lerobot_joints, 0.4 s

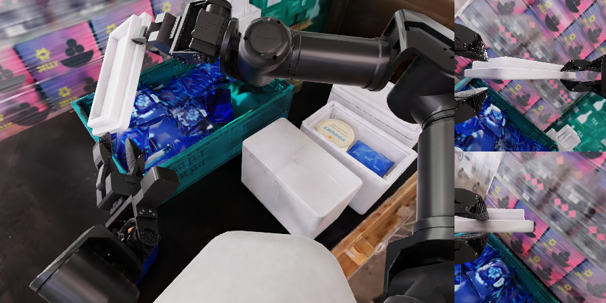R joints 73 -124 -86 -103 -152 -13 -45, 692 -215 431, 88 14 -46, -25 -67 -70, 19. L joints -53 26 -65 -125 28 60 42, 565 -62 326, 94 -34 -1, -25 -68 -69, 39. Camera 105 -3 804, 48 -37 -79, -61 -79 0
{"right_j1.pos": 73.4, "right_j2.pos": -123.7, "right_j3.pos": -86.0, "right_j4.pos": -103.3, "right_j5.pos": -151.9, "right_j6.pos": -13.1, "right_j7.pos": -45.2, "right_grip.pos": 20, "left_j1.pos": -53.3, "left_j2.pos": 26.1, "left_j3.pos": -64.9, "left_j4.pos": -125.1, "left_j5.pos": 27.7, "left_j6.pos": 59.5, "left_j7.pos": 42.1, "left_grip.pos": 42}

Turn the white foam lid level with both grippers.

{"right_j1.pos": 73.4, "right_j2.pos": -123.8, "right_j3.pos": -86.0, "right_j4.pos": -103.3, "right_j5.pos": -151.9, "right_j6.pos": -13.1, "right_j7.pos": -45.2, "right_grip.pos": 12, "left_j1.pos": -55.9, "left_j2.pos": 23.0, "left_j3.pos": -65.1, "left_j4.pos": -118.1, "left_j5.pos": 26.9, "left_j6.pos": 57.0, "left_j7.pos": 39.5, "left_grip.pos": 31}
